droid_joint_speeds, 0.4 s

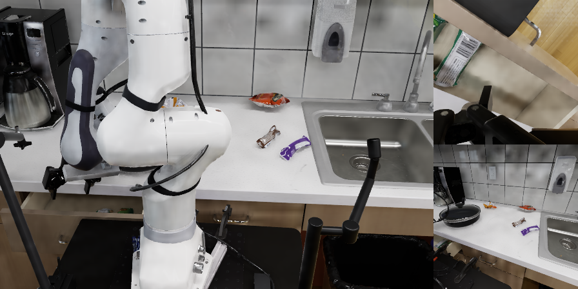R joints 13 13 31 -170 -18 196 22, 202 315 203, 3 30 -95, -61 76 22, 87. Camera -715 -143 950, 85 5 -52, 7 -100 1

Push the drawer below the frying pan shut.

[-0.36, 0.41, 0.37, 0.22, -0.66, -0.59, -0.36, 0.00]
